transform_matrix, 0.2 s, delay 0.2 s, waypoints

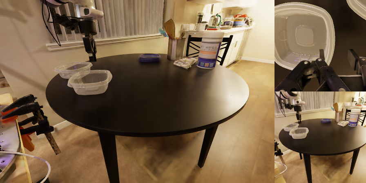R 473 67 109, -14 -18 -97, 60 76 -23, 46. Camera 198 -506 248, 62 62 -47, 70 -72 -2
matrix: -0.784 0.605 -0.140 0.473 0.621 0.763 -0.182 0.067 -0.004 -0.230 -0.973 0.109; gripper: 0.046

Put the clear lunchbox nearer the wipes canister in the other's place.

matrix: -0.781 0.608 -0.142 0.471 0.624 0.760 -0.181 0.059 -0.002 -0.231 -0.973 0.076
